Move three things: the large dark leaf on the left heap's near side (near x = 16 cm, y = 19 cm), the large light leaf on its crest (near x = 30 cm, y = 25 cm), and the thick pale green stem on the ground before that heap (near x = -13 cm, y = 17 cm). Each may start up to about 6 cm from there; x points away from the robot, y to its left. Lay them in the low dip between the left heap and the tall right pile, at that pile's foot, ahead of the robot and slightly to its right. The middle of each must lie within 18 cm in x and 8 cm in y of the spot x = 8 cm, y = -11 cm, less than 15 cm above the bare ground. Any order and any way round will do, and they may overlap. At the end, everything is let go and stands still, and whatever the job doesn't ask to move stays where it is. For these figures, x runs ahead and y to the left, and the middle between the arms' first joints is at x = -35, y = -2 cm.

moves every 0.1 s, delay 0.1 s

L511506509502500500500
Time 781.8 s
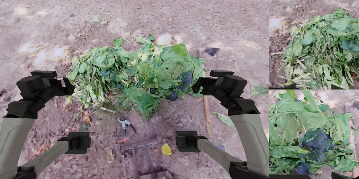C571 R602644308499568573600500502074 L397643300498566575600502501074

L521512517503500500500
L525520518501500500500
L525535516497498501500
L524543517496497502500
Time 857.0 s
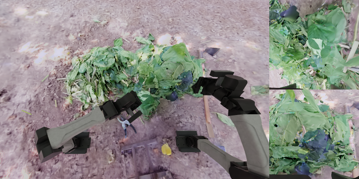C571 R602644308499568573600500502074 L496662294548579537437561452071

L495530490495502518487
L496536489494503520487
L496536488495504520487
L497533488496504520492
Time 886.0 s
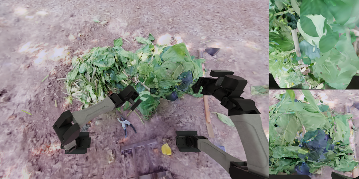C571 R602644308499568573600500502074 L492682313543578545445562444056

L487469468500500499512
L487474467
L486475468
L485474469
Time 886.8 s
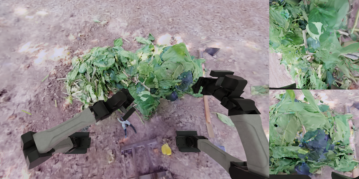C571 R602644308499568573600500502074 L483659298545576547446565446075

L500510493497500501500
L501510493497500501500
L501510493
L502508494
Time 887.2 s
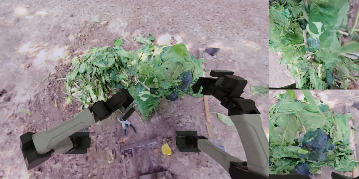C571 R602644308499568573600500502074 L483659297545576547446564446075

L502506496
L501504498
L500503499
L501503499
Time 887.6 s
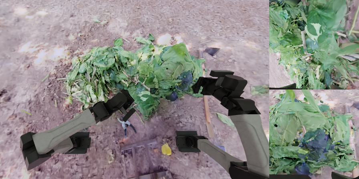C571 R602644308499568573600500502074 L483660296544577546446564445075

L501502500
L501502500
hold
hold
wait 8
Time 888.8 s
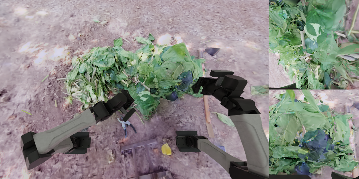C571 R602644308499568573600500502074 L483661296544577546446564445075

hold
hold
hold
hold
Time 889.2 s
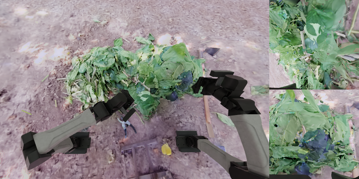C571 R602644308499568573600500502074 L483661296544577546446563445075

done
